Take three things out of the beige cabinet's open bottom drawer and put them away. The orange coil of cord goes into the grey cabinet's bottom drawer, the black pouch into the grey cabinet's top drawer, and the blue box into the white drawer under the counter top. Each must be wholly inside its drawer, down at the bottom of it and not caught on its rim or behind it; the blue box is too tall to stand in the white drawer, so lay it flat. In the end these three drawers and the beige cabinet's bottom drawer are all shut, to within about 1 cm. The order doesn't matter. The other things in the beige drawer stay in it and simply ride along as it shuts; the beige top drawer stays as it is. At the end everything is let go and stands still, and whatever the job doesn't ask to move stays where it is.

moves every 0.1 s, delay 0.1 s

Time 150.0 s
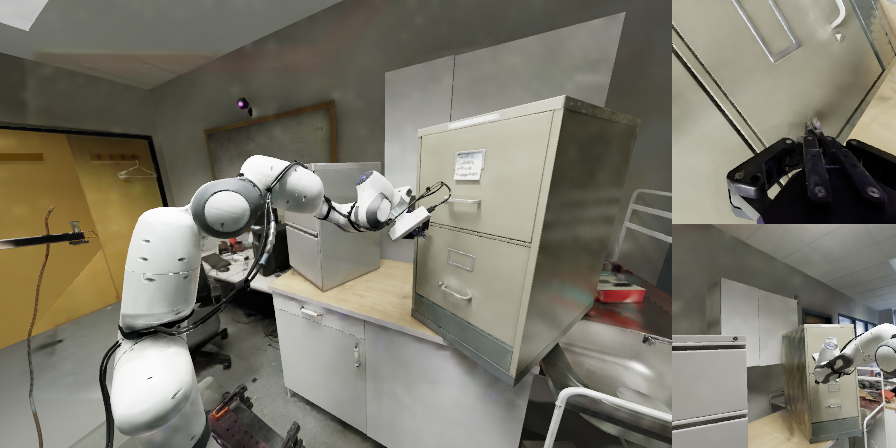C514 R579563442569566530428565524002e439513359

R448496476499499500538
R452498479498499500529
R455499480499499500540
R459501482499499501540
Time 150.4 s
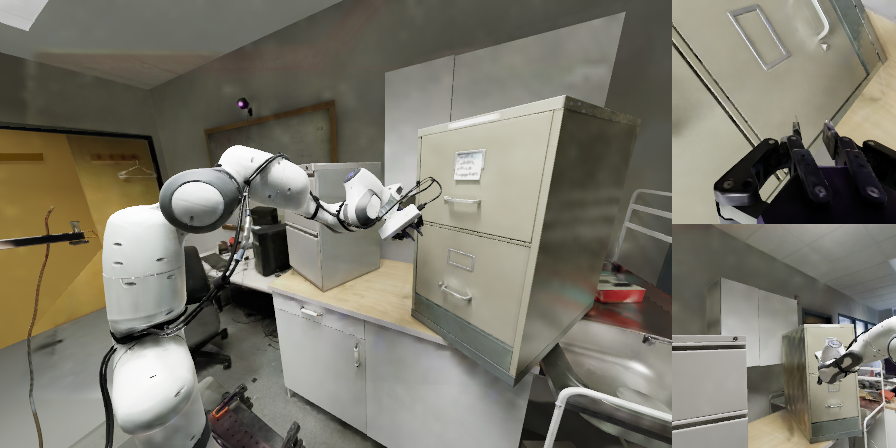C514 R569560437569566529428565524036e431508353

R464502484499499501540
R468502486499498500538
R471503488498498500530
R474503490498499500522
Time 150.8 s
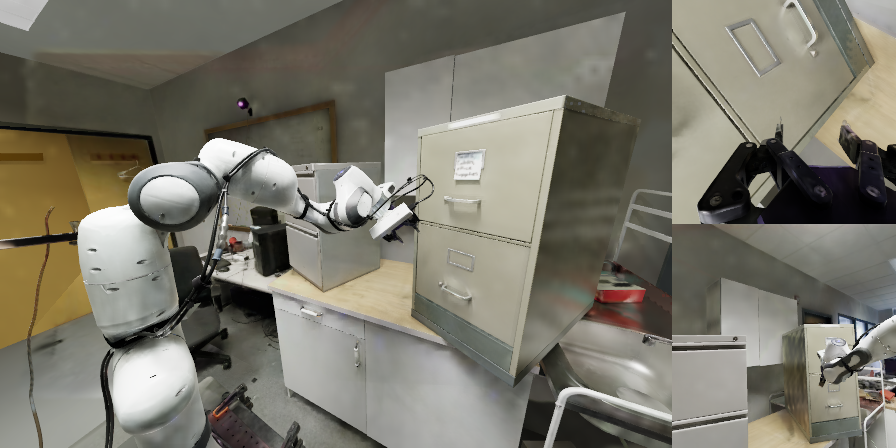C514 R564559434569566530428564524066e426506348

R477504491499499500513
R478504492499499500505
R479504493
R480503493
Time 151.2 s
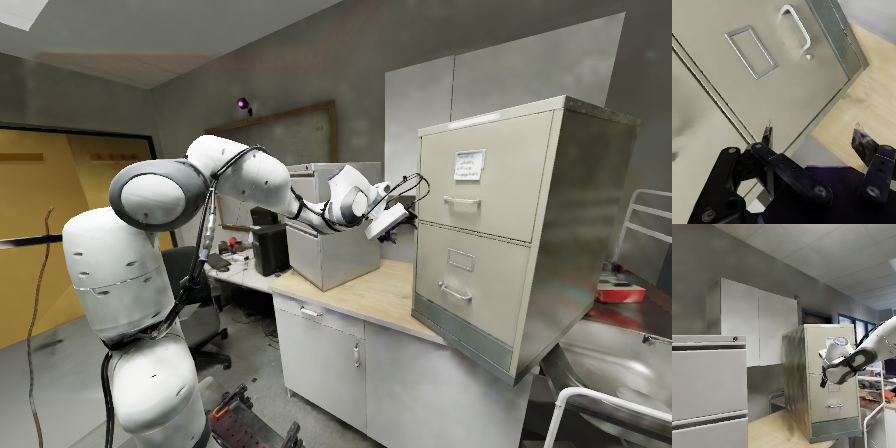C514 R560558431569566530428564524083e423505345

R482503495
R485504496
R487505498
R488506499
